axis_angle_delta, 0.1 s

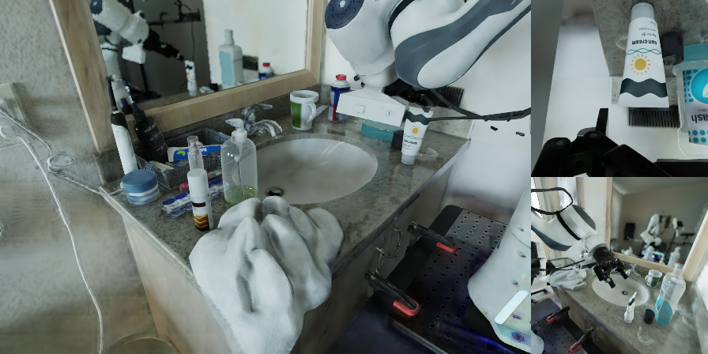R 307 -190 168, -7 -79 -61, 100 -7 -3, 87. Camera 60 535 392, 60 -62 -50, -73 -68 -2

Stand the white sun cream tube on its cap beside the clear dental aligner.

done
